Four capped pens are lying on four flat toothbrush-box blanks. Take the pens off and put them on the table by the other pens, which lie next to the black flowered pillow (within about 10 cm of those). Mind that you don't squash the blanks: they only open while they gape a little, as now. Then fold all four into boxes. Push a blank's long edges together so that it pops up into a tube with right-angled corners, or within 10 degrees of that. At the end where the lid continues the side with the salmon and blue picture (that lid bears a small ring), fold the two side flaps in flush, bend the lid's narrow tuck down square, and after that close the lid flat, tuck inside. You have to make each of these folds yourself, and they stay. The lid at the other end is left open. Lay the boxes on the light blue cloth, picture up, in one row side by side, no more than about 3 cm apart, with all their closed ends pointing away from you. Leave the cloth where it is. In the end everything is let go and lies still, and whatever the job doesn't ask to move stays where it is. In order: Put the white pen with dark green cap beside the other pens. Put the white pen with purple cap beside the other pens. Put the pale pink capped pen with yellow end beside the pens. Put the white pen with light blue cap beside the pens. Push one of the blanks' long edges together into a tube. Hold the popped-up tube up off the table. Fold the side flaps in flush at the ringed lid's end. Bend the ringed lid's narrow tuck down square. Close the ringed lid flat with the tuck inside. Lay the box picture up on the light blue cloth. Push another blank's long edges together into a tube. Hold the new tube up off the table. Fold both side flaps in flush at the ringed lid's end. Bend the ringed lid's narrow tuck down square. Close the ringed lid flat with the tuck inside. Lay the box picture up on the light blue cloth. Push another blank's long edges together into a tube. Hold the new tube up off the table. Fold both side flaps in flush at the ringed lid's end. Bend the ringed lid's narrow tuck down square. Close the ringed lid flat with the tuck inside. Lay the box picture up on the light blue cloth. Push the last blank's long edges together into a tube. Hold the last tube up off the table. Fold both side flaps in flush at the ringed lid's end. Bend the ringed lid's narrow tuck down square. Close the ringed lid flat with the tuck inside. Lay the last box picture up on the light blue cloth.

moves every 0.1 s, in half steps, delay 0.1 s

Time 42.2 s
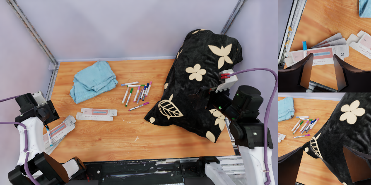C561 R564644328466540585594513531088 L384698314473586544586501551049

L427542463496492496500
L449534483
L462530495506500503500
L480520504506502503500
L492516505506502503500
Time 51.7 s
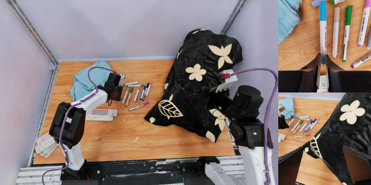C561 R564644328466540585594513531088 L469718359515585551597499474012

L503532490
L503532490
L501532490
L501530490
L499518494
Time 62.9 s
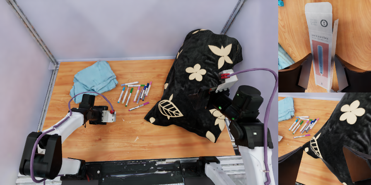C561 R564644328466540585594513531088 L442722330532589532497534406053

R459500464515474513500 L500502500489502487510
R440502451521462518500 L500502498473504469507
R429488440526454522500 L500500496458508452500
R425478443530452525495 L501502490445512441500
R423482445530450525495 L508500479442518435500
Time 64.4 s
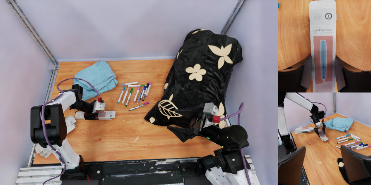C561 R531646298410490543542513590077 L441723329565576497498498400048

R441476437530458527500 L562352477504466460490
R443474439530458529500 L581328465507454448490
R459480460520472522500 L602330439503454438490
R480486480513486515500 L613342426502456432490
R497484492507496509500 L621358422504470430490
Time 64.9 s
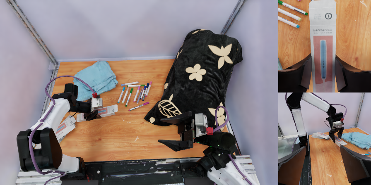C561 R520645287405474515515502599076 L451700324577562516518503402048

R502488496503500506500 L621366420506480428490
L624374419508498428490
L624378417508510428490
R500504500 L626382417506528430490
R500506500 L624384415506540432490
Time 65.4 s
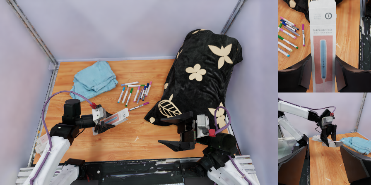C561 R520642287406470513514499599076 L474680306592529524525500403048

R500506502 L611388427505544438490
R500504502 L598392436505544444490
R500504502 L576398455508538451490
L561408465510532459490
L538422475511524465490
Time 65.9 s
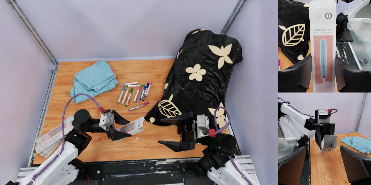C561 R520643286406470513514500599076 L495667293600500498498492400048

L526430478511518471490
R500502504 L511446485512510479490
R500502504 L503458488511504485490
L499466492511500489490
L498474496509500491490
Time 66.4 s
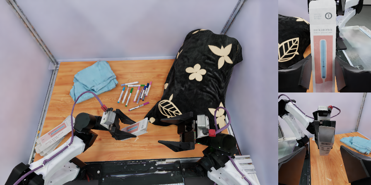C561 R520642286406470514514500599076 L500661291599489488487494401048

L500478496507500493490
L500480498507500493490
L500484498505498494490
L500490500
L500494502
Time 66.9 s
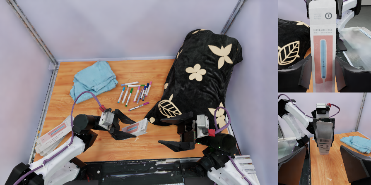C561 R520643286406470514514500599076 L500659290598486486486497401048

L500496502
L500496504
L500498504
hold
hold
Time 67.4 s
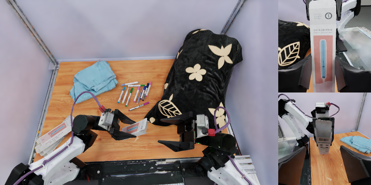C561 R520643287406470514514501599076 L500658290598486486486498401048

hold
hold
hold
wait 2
R484490503502500504500
R467484505501498510500
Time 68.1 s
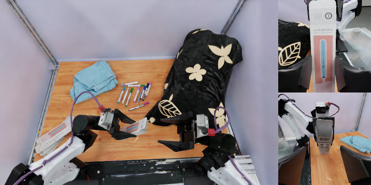C561 R520643287406470514514501599076 L500658290598485488487498401048

R457476508503500514500
R461466511507502517500
R475456512512506519500
R491448507516508520500
R494444503518508520500
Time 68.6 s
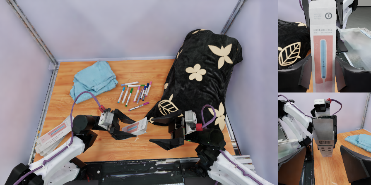C561 R512645288405470513511508599076 L500658290598485488487498401048

R494446499519506518500
R492448499517504518500
R490452501515504515500
R490454501515504515500
R490452499515504515500
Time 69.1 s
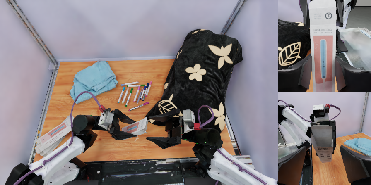C561 R509643290407466514512508599076 L500658290598485488487498401048

R498454498515504515500
R502456498515504513500
R506458497515504511500
R507462495515502511500
R507462493515502509500
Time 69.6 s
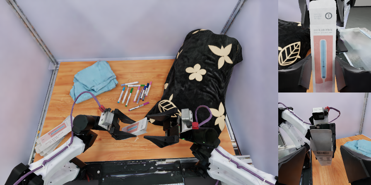C561 R507642290408464515513508599076 L500658290598485488487498401048

R507464493515502509500
R507468495513502507500
R502482496508500505500
R502490498
hold
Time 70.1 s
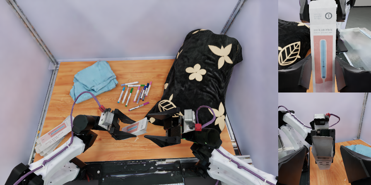C561 R508638290409460513513503599076 L500658290598485488487498401048

hold
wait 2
R500506496498500500490
R499510494498500500490
R499510494498500500480
R498512498498500498486
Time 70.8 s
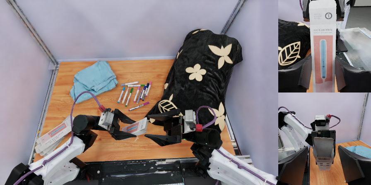C561 R508637289410459512513502599065 L500658290598485488487498401048

R500514502498502498483
R500516504498502498492
R498516504498502498487
R498518504498502498492
R498518502496502498486
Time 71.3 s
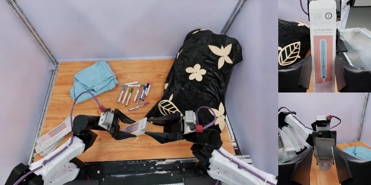C561 R508637289410458512513501599041 L500658290598485488487498401048

R498518502496502498491
R498520502496500498486
R496522504496502496491
R498522504496500498486
R500518504496502498491
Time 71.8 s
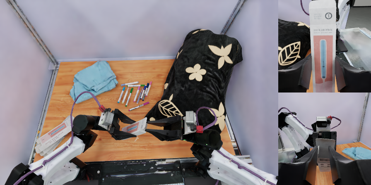C561 R508637289410458512513501599021 L500658290598485488487497401048

R498516502496500498490
R496510502498500498495
R496506502
R498506500
hold
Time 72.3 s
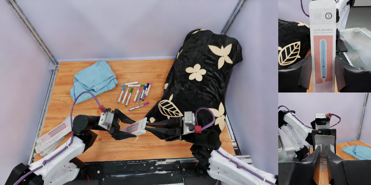C561 R508639289410459513513502599010 L500658290598485488487497401048

hold
R504494498
R508488499
R514484497494500497500
R516480497488500495500
R520472498461504483506
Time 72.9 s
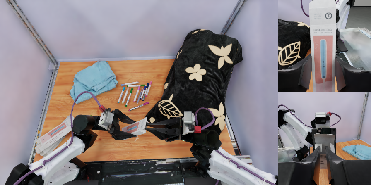C561 R508639289409460514514503599010 L500658290598485488487497401048

R518466502434510472506
R516470505407514462511
R513498509388516452507
R505534516377518441510
R500560520369518434506
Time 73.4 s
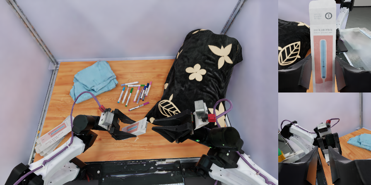C561 R513624287408475529520532593022 L500658290598485488487497401048

R499566514369518434508
R504562504369518438500
R508552495371520442507
R513540485374520445500
R518530479384520450505
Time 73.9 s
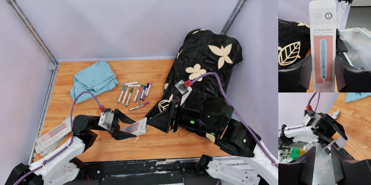C561 R509627293412532536547573550033 L500658290598485488487497401048

R520526474393518456500
R523522464407512464500
R526508458420510473500
R522500458437506480500
R520498460449504485500
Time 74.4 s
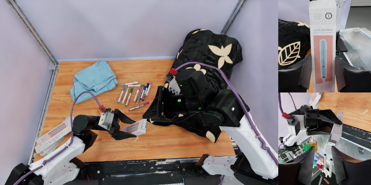C561 R508631296429567519569572503036 L500658290598485488487497401048

R511502463464502493500
R505502470474500498500
R498504476482500502500
R492508481486500503500
R487510483488500503500
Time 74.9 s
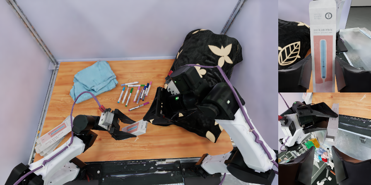C561 R509633294434574511574567491036 L500658290598485488487497401048

R483502484491498507500
R485494487495498510500
R491490489497500510500
R495484488497500510491
R497480486497500510491
